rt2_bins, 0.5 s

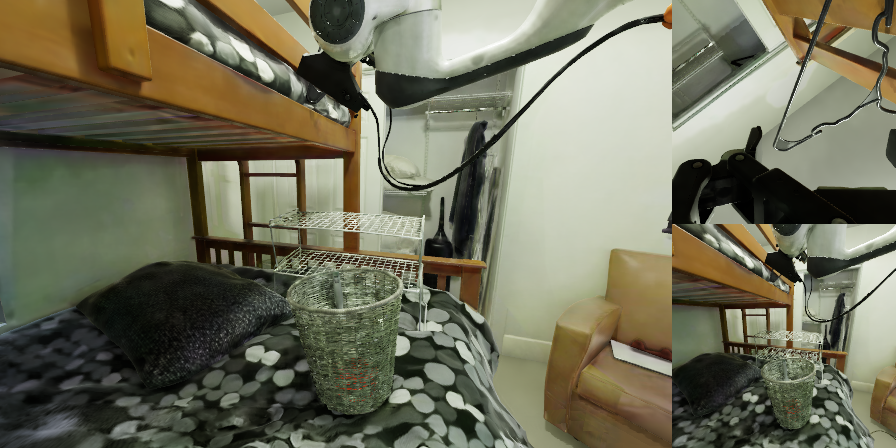R 642 220 836, 80 -55 26, 36 77 53, 88. Camera 40 575 558, 87 -45 -20, -46 -89 0

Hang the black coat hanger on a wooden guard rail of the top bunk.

0 128 128 129 128 128 128 0
